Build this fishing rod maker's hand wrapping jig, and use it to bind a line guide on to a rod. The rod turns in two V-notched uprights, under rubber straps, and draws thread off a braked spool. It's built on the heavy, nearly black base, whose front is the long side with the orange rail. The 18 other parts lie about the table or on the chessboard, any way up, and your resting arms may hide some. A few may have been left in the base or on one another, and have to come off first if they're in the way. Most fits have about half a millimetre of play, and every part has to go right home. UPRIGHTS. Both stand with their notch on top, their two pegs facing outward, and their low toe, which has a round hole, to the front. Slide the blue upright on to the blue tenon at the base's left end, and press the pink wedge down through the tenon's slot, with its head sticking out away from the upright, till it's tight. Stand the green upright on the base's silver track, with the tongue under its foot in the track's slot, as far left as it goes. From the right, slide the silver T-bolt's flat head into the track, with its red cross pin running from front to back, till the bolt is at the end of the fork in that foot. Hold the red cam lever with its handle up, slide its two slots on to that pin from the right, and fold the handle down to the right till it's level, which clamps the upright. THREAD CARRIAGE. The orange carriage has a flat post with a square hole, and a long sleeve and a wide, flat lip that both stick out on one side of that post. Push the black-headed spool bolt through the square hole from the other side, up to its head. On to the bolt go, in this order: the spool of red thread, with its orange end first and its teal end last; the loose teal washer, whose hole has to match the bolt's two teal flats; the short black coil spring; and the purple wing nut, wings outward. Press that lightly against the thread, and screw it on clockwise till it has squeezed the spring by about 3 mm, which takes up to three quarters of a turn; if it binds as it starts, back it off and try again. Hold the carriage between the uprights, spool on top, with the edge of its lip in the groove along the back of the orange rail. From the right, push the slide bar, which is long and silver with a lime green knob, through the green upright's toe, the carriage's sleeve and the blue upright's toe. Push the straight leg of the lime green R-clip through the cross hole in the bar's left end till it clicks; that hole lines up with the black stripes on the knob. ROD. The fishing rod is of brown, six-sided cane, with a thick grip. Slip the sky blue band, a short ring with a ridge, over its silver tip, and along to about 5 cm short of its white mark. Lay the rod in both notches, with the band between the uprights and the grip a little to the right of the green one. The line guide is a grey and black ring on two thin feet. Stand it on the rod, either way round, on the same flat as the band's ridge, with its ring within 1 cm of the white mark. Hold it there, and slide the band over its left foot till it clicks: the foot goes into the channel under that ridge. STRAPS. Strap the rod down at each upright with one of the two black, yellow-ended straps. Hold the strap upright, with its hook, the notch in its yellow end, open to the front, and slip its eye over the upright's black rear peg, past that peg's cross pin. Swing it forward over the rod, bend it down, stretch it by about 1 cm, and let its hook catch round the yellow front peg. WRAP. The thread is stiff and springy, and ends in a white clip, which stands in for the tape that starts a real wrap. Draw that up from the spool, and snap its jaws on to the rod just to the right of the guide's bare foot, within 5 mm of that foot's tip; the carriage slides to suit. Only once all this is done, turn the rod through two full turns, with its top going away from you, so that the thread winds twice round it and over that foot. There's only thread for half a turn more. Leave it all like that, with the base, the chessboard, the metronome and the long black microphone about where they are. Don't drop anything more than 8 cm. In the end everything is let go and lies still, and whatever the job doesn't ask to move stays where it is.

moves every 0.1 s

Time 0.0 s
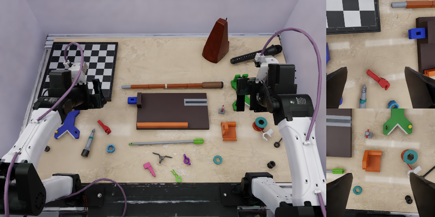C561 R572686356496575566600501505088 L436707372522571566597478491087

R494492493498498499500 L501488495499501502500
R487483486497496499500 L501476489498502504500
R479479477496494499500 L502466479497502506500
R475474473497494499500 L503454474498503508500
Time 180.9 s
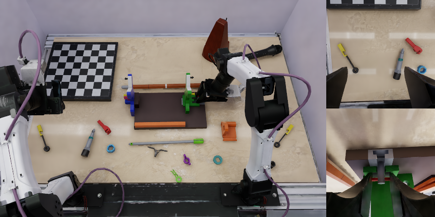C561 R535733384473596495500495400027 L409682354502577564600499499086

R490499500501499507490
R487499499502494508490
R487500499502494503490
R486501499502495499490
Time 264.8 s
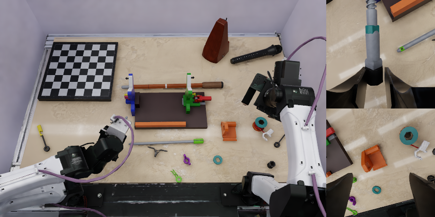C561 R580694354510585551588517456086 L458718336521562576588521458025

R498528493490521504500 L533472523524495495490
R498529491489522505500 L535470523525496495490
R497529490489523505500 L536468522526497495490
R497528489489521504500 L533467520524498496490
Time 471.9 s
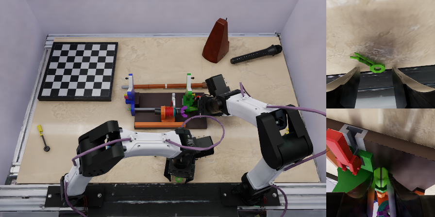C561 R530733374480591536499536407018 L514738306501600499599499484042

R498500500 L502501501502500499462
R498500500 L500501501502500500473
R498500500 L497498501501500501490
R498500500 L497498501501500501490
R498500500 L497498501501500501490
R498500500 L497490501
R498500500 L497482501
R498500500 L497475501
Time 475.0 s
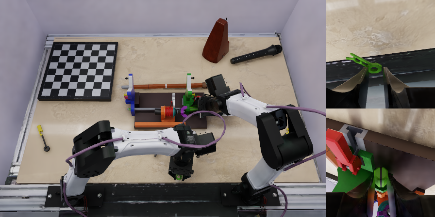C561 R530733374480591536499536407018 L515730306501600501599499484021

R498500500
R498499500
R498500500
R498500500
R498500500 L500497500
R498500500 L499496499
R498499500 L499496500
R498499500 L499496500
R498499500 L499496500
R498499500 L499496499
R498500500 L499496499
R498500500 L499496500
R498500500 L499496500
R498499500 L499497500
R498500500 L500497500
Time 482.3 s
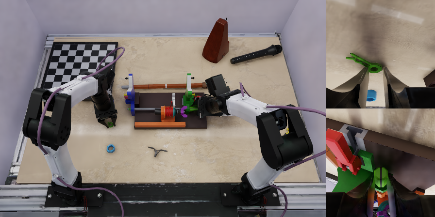C561 R530733374480591536499536407018 L448738362503600499597498526021

R498500500
R498499500
R498500500
R498500500
R498500500 L500500499500500500524
R498499500 L500500499500500500524
R498500500 L500499500500500500520
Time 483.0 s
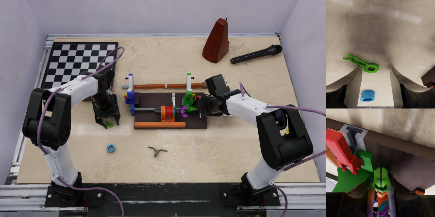C561 R530733374480591536499536407018 L449738362505600500597495526043

R498500500 L497500499
R498500500 L497500499
R498499500 L497500499
R498499500 L497500499
R498500500 L497494499
R498500500 L497488499
R498500500 L497479499
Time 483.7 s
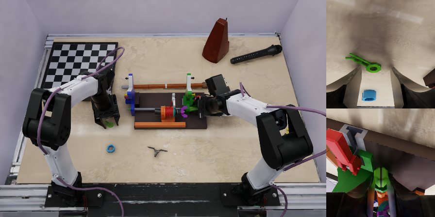C561 R530733374480591536499536407018 L448738362503600499597497526043

R498500500 L500470500
R498500500 L502463504
R498499500 L504458508505500498500
R498500500 L505452508505506498500
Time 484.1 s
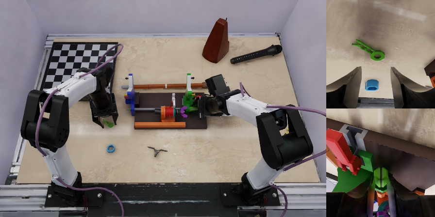C561 R530733374480591536499536407018 L447733360501600496597500526043

R498500500 L505449505503513499500
R498500500 L505448504501520500500
R498500500 L506450501500525501500
R498500500 L505455497499528502500
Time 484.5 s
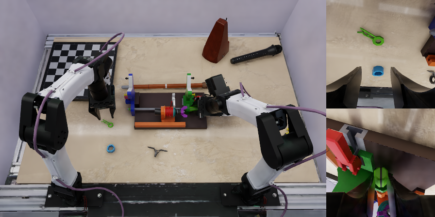C561 R530733374480591536499536407018 L446721363500600498599500514043

R498500500 L506460494498530502500
R498499500 L506465494498531502500
R498499500 L505468495498531502500
R498500500 L506472496498531503500
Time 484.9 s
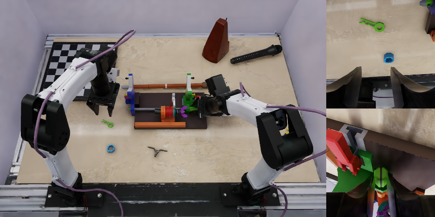C561 R530733374480591536499536407018 L447713361497600497599503486043

R498500500 L506475497497531503500
R498499500 L506478497497531503506
R498500500 L506481498497531503506
R498500500 L506484498497531503500
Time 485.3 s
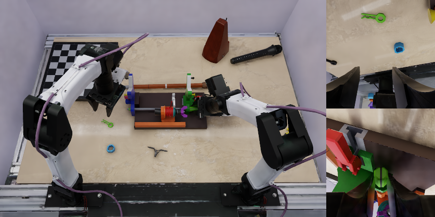C561 R530733374480591536499536407018 L447707360491600496589506456048

R498500500 L507485499497531502500
R498500500 L508487499497531502500
R498500500 L508488500497531502500
R498500500 L508490500498531502500
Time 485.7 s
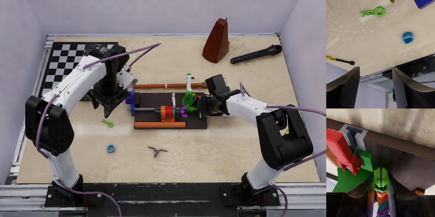C561 R530733374480591536499536407018 L447705358487599496573507432049

R498499500 L508491501498531502500
R498500500 L508493501498531502500
R498500500 L508494500498531502500
R498500500 L507496499498531502500
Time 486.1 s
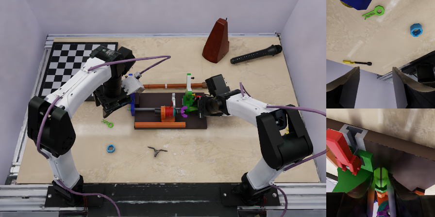C561 R530733374480591536499536407018 L448705359483598498551507414049

R498500500 L507498498498531502500
R498499500 L507500498498531501500
R498500500 L508499500500532500500
R498500500 L509500501501532499500
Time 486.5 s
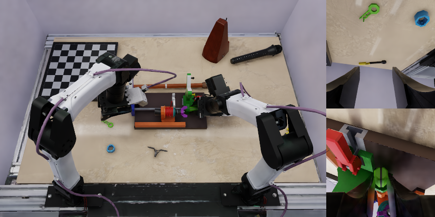C561 R530733374480591536499536407018 L447707357478597497525503403049

R498500500 L510502502501532499500
R498500500 L510505503501531499500
R498500500 L511507504501531499500
R498500500 L511511504501531499500
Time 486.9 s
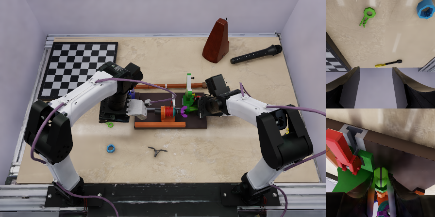C561 R530733374480591536499536407018 L447711356475597501497500400049

R498500500 L512512505502531499500
R498500500 L512516505502531499500
R498500500 L513516507502529498500
R498499500 L513512508502524497500
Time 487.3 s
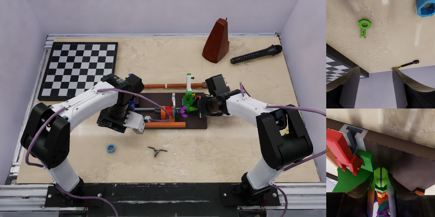C561 R530733374480591536499536407018 L446718355473596504470496405049

R498500500 L514509509503518496500
R498500500 L514506508504514496500
R498500500 L513505506504512496500
R498499500 L513504504503510497500
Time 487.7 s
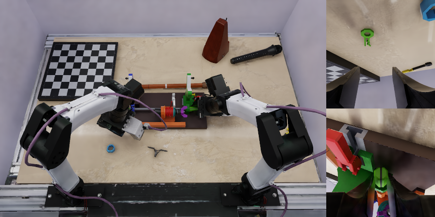C561 R530733374480591536499536407018 L446723356474596508459496409049

R498500500 L512502504503509497500
R498500500 L512502504503508497500
R498500500 L511503503502508497500
R498500500 L511502502502506497500
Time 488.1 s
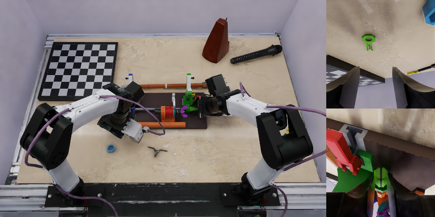C561 R530733374480591536499536407018 L446725356474596509453496412049

R498500500 L511499502502505496500
R498500500 L511496502502504496500
R498499500 L511495501502503496500
R498500500 L510495501502502497500
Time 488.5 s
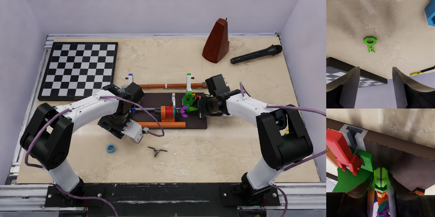C561 R530733374480591536499536407018 L447726357475596510451496413049

R498500500 L510495500502502497500
R498500500 L509495500501502497500
R498500500 L506495501501501497500
R498500500 L504497501
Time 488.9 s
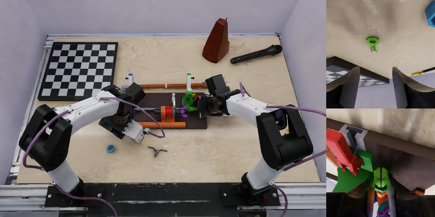C561 R530733374480591536499536407018 L448725357476596512450498414049

R498500500 L503498501
R498500500 L502499501
R498499500 L502499501
R498499500 L502499501
